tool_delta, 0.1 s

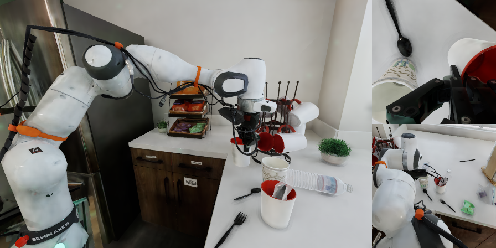R 236 280 581, 2 100 8, -19 -8 98, 5. Camera 426, -1 27 96, 100 5 0

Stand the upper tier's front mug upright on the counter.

R512488525501509506495
